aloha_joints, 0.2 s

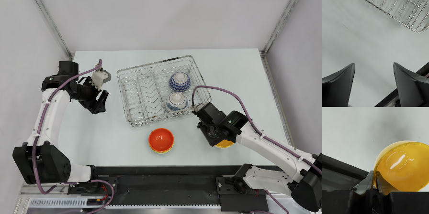R joints 44 64 50 -58 10 11, 160 -184 120, 36 9 -93, 51 -86 11, 5. L joints 3 79 75 -63 24 42, 288 278 197, 39 -39 -84, -70 -72 1, 65. Camera -176 -5 945, 51 3 -86, 1 -100 -3
[0.053, 1.383, 1.310, -1.099, 0.418, 0.738, 0.75, 0.763, 1.114, 0.879, -1.009, 0.182, 0.184, 0.05]

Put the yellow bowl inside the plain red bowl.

[0.053, 1.383, 1.310, -1.099, 0.418, 0.738, 0.76, 0.929, 1.218, 1.000, -1.060, 0.241, 0.291, 0.00]
